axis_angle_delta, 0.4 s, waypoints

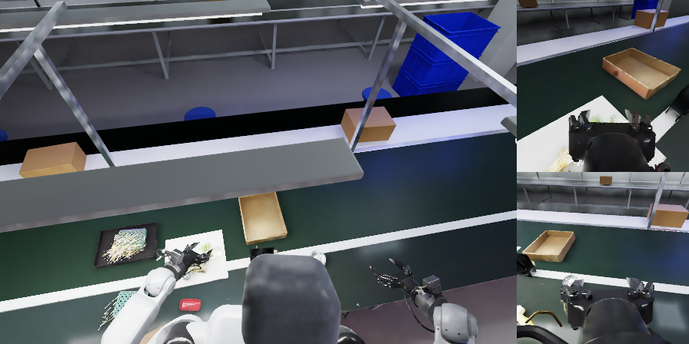R 305 -450 258, 75 29 -59, 38 -93 2, 88. L 408 272 109, 72 -33 -60, -40 -92 3, 72. Camera -71 15 1257, 63 2 -78, 4 -100 1

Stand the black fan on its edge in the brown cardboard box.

left position: -1.1 -8.0 1.1; rotation: 0.02 0.04 -1.00 28.7; gripper: 7.2
